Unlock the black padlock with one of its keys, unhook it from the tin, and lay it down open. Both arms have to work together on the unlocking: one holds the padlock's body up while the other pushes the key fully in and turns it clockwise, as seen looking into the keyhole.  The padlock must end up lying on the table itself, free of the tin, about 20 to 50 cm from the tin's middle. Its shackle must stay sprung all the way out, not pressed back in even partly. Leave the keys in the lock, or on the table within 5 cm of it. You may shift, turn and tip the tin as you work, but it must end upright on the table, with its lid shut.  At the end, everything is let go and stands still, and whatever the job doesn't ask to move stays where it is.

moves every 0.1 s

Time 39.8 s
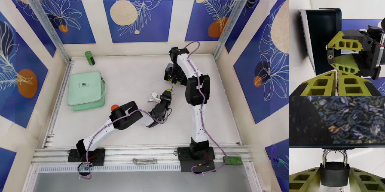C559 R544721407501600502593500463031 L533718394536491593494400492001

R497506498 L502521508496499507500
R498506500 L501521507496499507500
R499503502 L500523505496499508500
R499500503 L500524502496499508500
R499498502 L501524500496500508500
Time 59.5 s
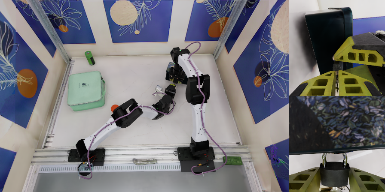C559 R546724409503600503592499462031 L539722406534501594507400499001

R492497491497499502490 L499499507
R491497491497499502490 L499498507
R491497490497499502490 L499499507
R491497491497499502490 L499499507
R491497490497499502490 L500500500500500500500
R491497491497499502490
R491497490497499502490
R491497490497499502490
R491497490497499502490
R491497491497499502490
R491497490497499502490
R491497490497499502490
R491497491497499502490
R491497491497499502490
R491497490497499502490
R491497490497499502490
R491497490497499502490 L500501501501500499500
R491497491497499502490 L499501501502500498500
R491497491497499502490 L499501501502501497500
R491497490497499502490 L500502501503501496500
R491497490497499502490 L500502501504501495500
R491497490497499502490 L500502502504502494500
R491497491497499502490 L500502502504502494500
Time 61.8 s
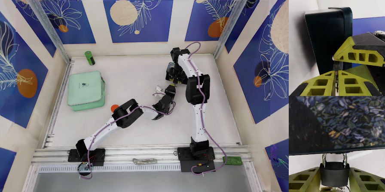C559 R546724409503600503592499462031 L539722406535500594505400498001

R491496491497499502490 L500502502504502494500
R491496491497499502490 L500501502504502495500
R492496491497499502490 L500501502503501496500
R492496492497499502490 L501501502503501497500
R493496492497499502490 L501501502502502497500
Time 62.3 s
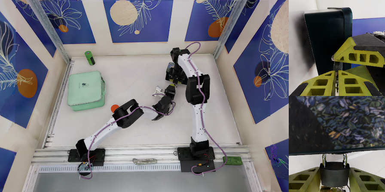C559 R546724409502600502592499462031 L539722406534498594502400497001

R493496493 L501501502502502497500
R493496493 L501501502502502497500
R493496494 L500501502502501497500
R493496494 L501501502502502497500
R493496495 L501501502502501497500
R494496497 L500502502502501497500
R494496497 L500501502502501498500
